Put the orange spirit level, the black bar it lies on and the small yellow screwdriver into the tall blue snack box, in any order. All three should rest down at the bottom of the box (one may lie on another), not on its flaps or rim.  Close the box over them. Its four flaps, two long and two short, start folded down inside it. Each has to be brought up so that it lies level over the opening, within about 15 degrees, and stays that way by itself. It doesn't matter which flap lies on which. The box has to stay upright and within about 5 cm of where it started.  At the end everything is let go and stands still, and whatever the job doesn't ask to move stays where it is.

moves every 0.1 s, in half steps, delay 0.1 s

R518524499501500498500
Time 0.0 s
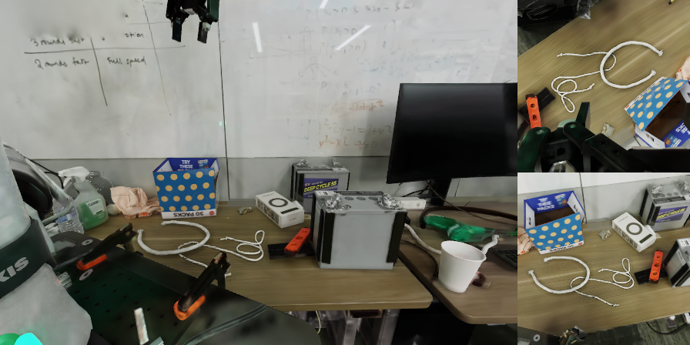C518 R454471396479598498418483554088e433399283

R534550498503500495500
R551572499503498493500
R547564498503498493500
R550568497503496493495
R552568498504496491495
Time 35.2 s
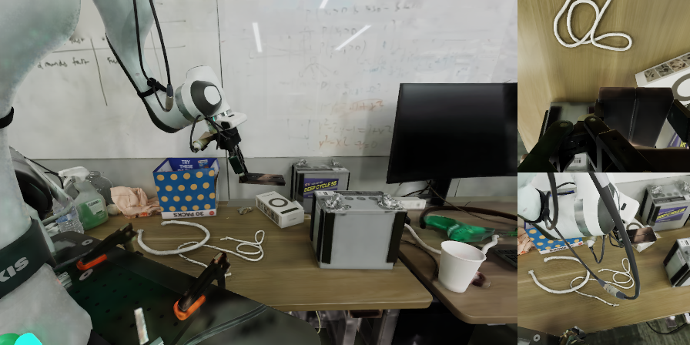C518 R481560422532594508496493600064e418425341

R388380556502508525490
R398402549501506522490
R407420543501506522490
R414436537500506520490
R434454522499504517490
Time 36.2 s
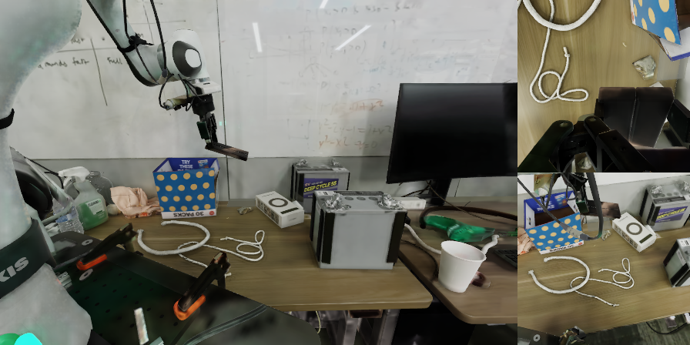C518 R452540444512598513504486599064e417419335

R434478538499506517490
R424482544501506518490
R439486536500504513490
R438488539499504513490
R434490542498504514490
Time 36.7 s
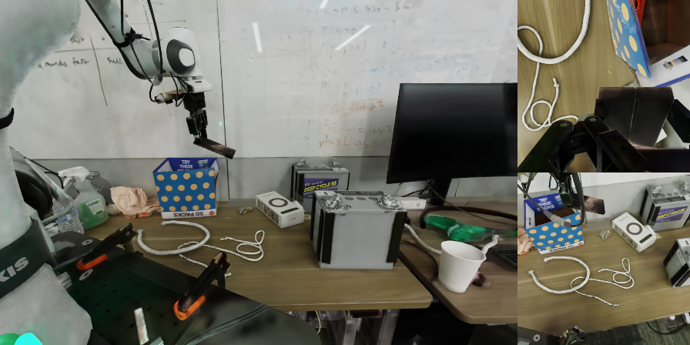C518 R440539452504599516508484598064e417422337

R426490550499506517490
R439490540500504515490
R438490544500504513490
R432490546500504515490
R423488552499506517490
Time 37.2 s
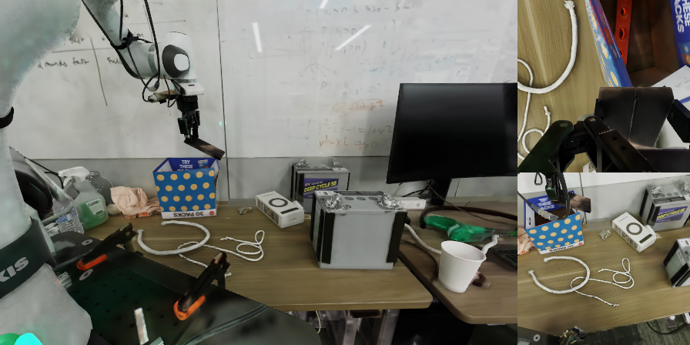C518 R429539461496598518513483598064e416426342

R437486541499504513490
R438486544500504513490
R434486547500504513490
R428486550500504515490
R438484544499502513490
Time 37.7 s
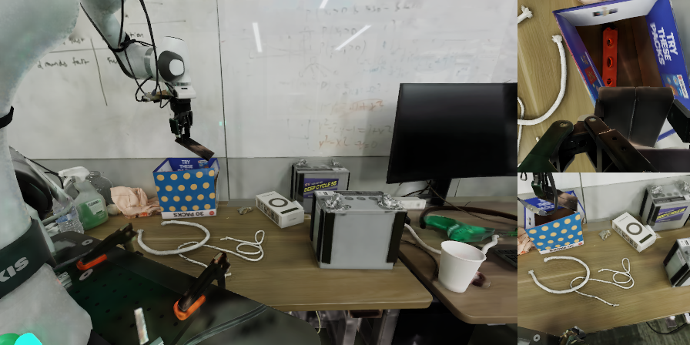C518 R416540469488597520518482597064e415432346

R444486540499502513490
R451486535499502511490
R455484530499502511490
R460482525498502508490
R464482521498500508490
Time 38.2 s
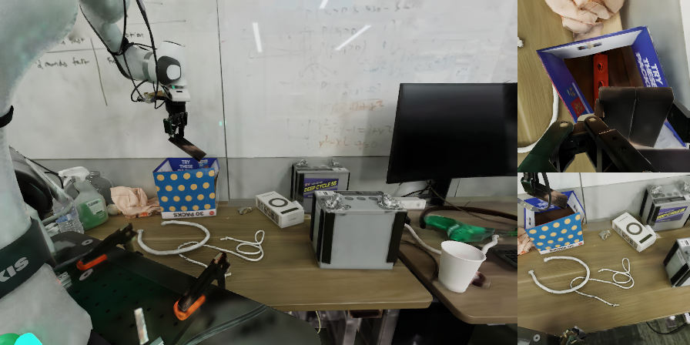C518 R408540476483596522521482596064e414437350

R468482516498500508490
R472482513497500505490
R475482511497500505490
R475480511
R474480508497500505490
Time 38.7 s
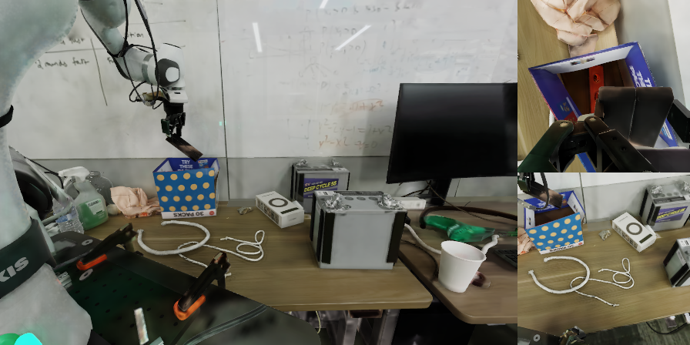C518 R404541480481595523522481596064e414440351

R478480505
R484480501
R487480499
R491480496
R489480495
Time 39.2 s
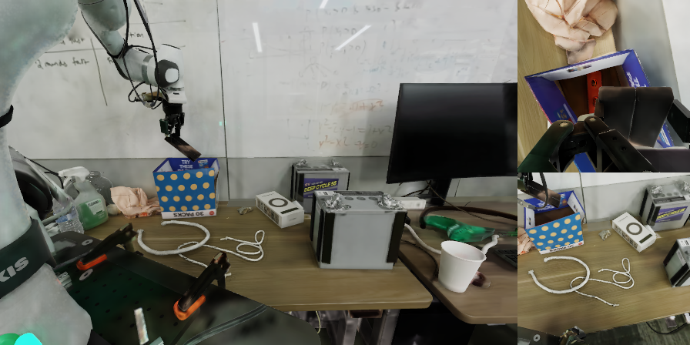C518 R403540481480595523523482596064e414441352

R491482496
R495486496
R500490496
R503494495
R503496493
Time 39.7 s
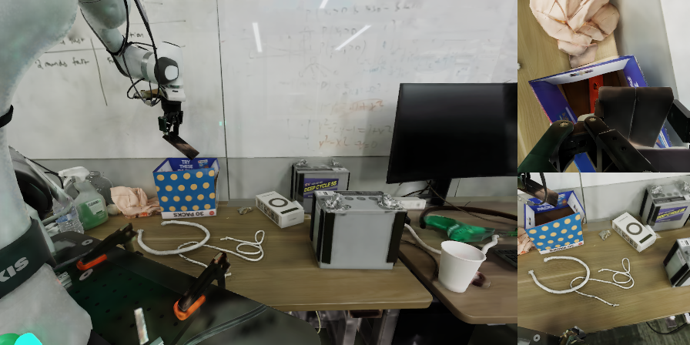C518 R401539481478595522522483596064e414441352

R503496495
R501496494
R501498494
R501498494
R501500494
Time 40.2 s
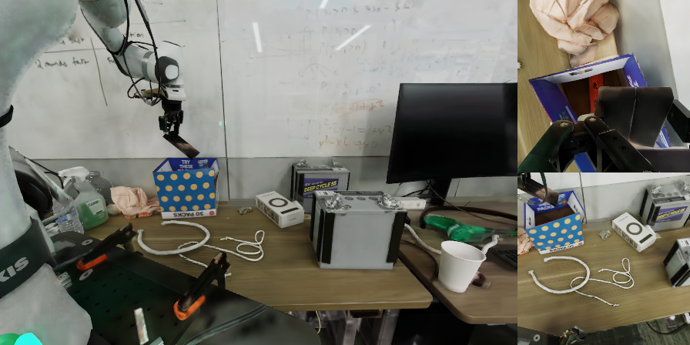C518 R402538481478595522522483596064e414441352

R501500494
R501502494
R500502496
hold
hold
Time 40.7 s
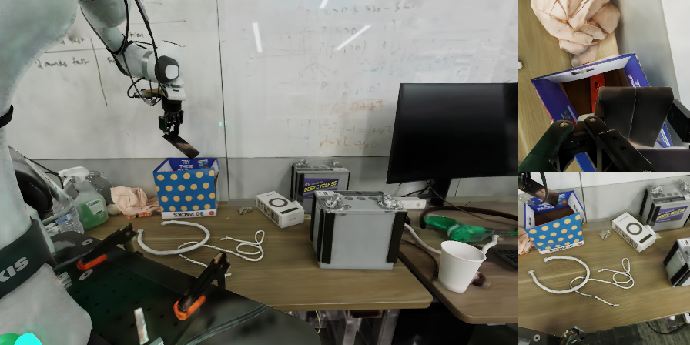C518 R402538480478595521523484596064e414441352

hold
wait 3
R500530504
R501560507502502501490
R502580510
R501600516
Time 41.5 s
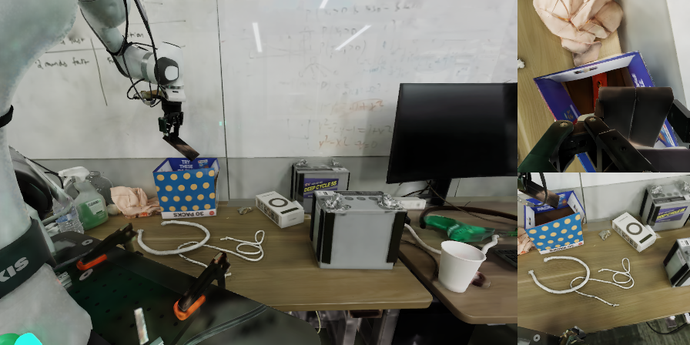C518 R402542479479595521524484596064e414442352

R501610522503500503490
R502606525
R504606530505500504490
R503604537506500505490
R499598539506500505490
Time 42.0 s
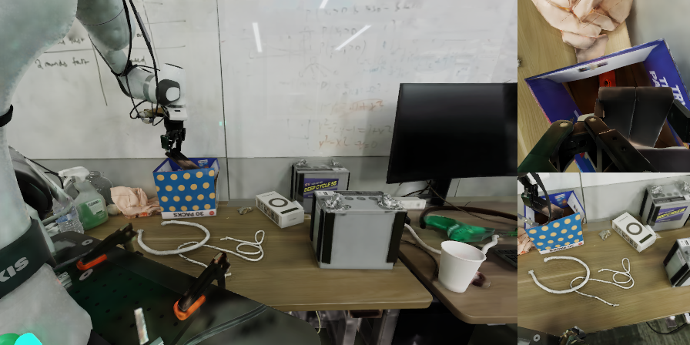C518 R403560478479596520526485595064e413449356

R500602538505506504490
R500608533503514503490
R502592529501514503490
R501598527499522502490
R501596527497526501490
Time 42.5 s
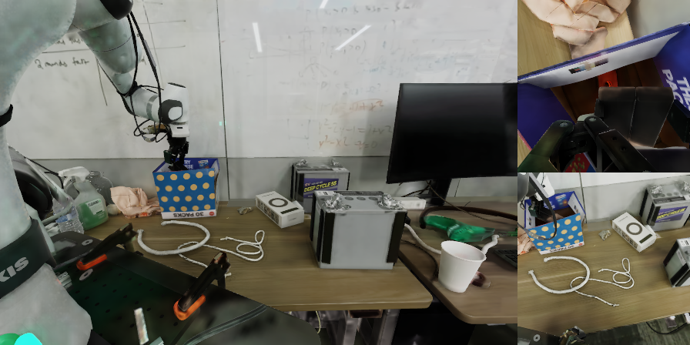C518 R403575479480596521532486594064e413459359

R500578529499524502490
R500574529499518502490
R500568529501514503490
R501564527501512503490
R503550528501510503490
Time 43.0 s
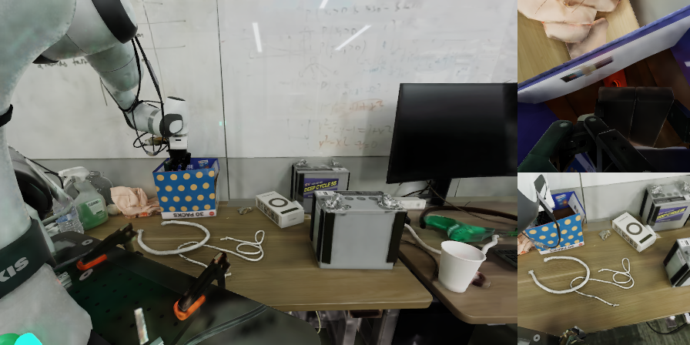C518 R403586479482596520541489590064e413468361

R503546526503508503490
R502540525503506503490
R501538522503506503490
R501538522503506503490
R499538522501506503490
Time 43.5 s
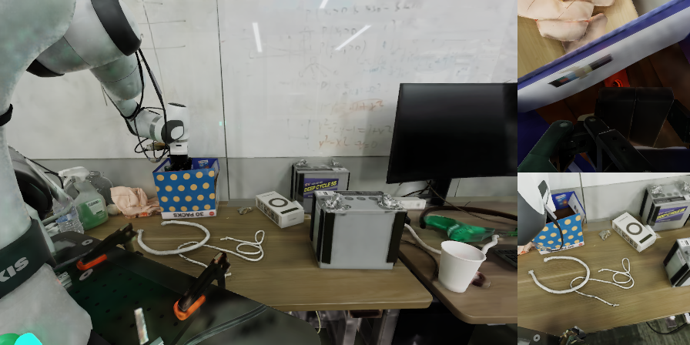C518 R404591480483597520544490589064e413473362

R500540520501506503490
R500540520501506503490
R501534518501506503490
R503528517
R503522517
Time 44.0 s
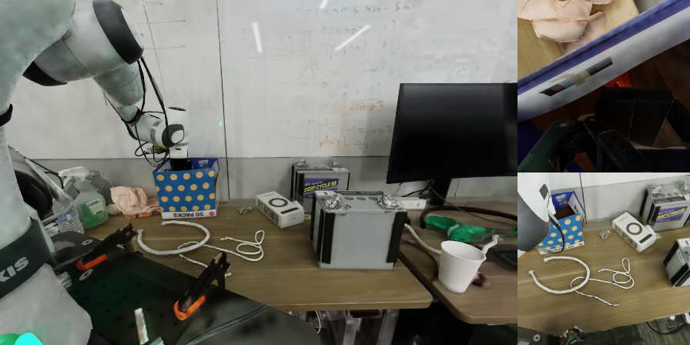C518 R403594480483597520546490588064e413477362

R503518517
R503516517
R501518516
R500516513
R496508514
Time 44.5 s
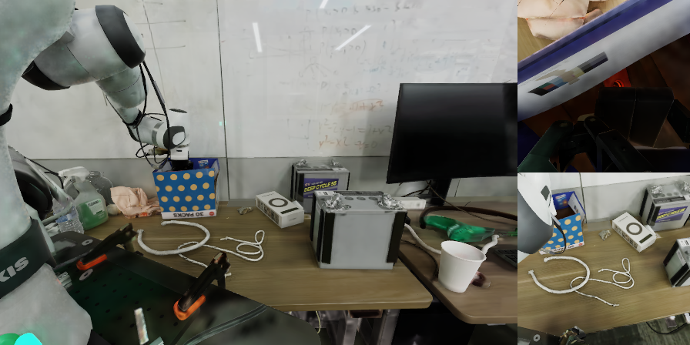C518 R405597480483597520547490588064e414479362

R491496514
R490488513
R490486507
R495490502
R497496497
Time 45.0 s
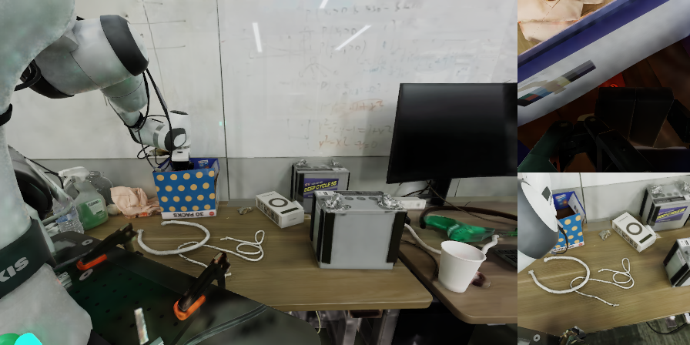C518 R403597483483596521547489587064e415482363

R501500494
R501500494
R503500495
R503500495
R501500494
R500500496
R500500496
R502498496
R502498496
R502498496
R501496498
R501496498
R500494500
R500496500
hold
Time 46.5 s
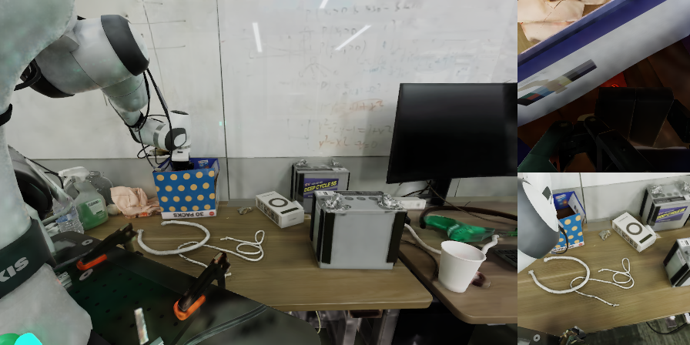C518 R404597482482596521548490587064e415482363

hold
hold
hold
hold
hold
hold
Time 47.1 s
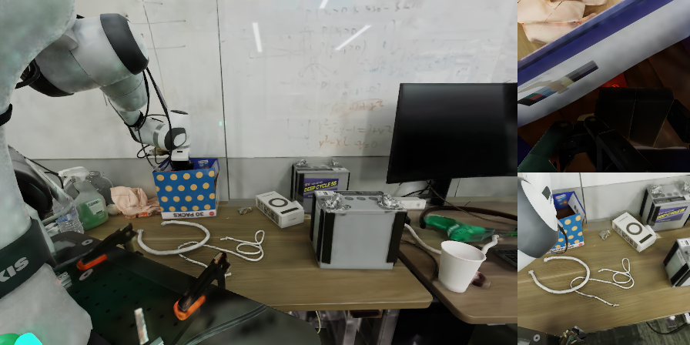C518 R403597482482596520547490588064e415481363

hold
hold
R502500501500498500514
R502500501500498500507
R502500501500500500507
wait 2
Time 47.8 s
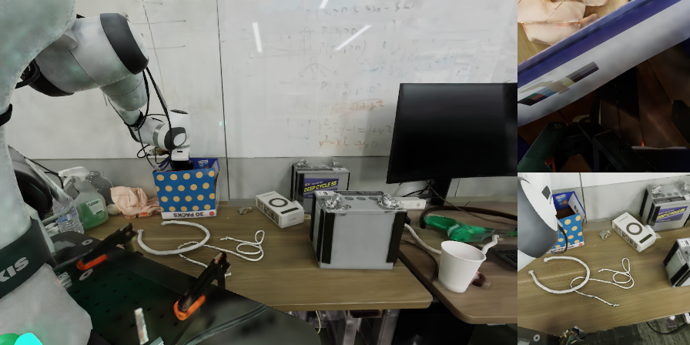C518 R403596482482596521547490588070e415481363

R503504499
R503504499
R503504499
R501504498
hold
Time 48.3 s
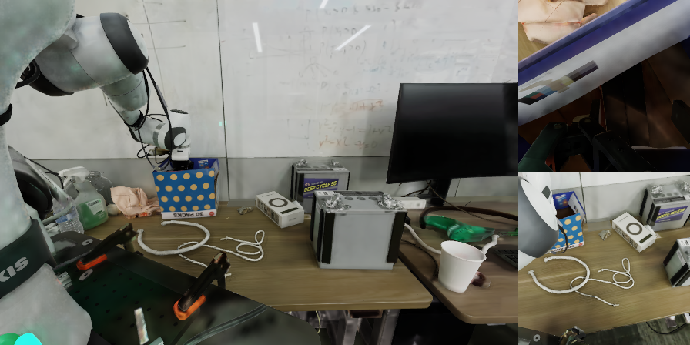C518 R404596482482596521547490588070e415481363

hold
R501480498496500498500
R503460495494498499500
R504442491489498499500
R506428487486500498500
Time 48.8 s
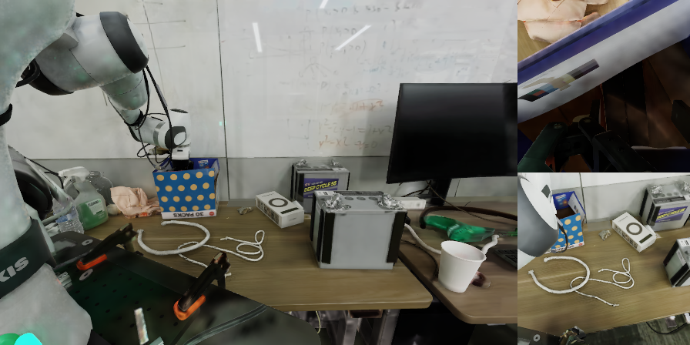C518 R404594482482597519545491589070e415479363

R508418482489486495500
R510414478494472493500
R508416473497458492500
R507416466498450490500
R516404461496458489500
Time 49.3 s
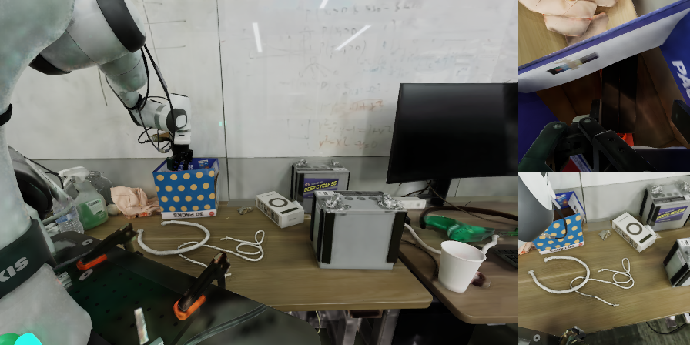C518 R406579481484598513529492595070e416468362

R522388457496468489500
R530376454494478489500
R535368452494482489500
R526402459500448487500
R515442467506416487500
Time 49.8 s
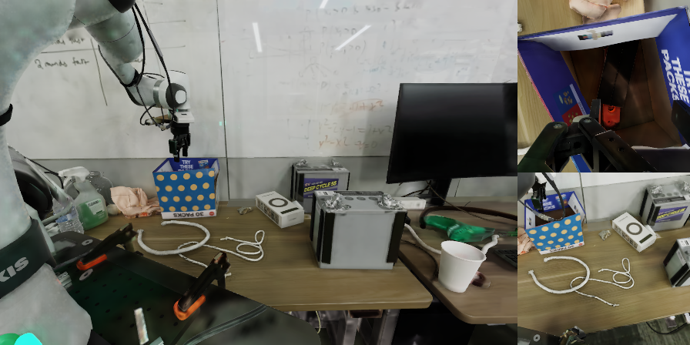C518 R411559477489599510510491599070e416454358

R506478474509390486500
R500500480510378489500
R500506491511372490500
R503502499515370492500
R503496503517370492500
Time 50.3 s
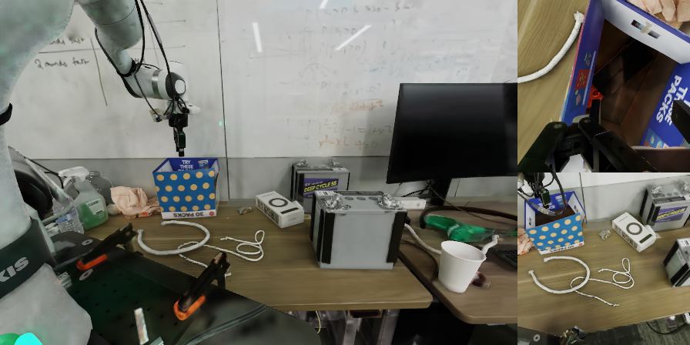C518 R411557473490599506439489579070e419448357

R502492505518370491500
R481490484514396493484
R458490463511422494484
R448492451508446497487
R440490439508454497480
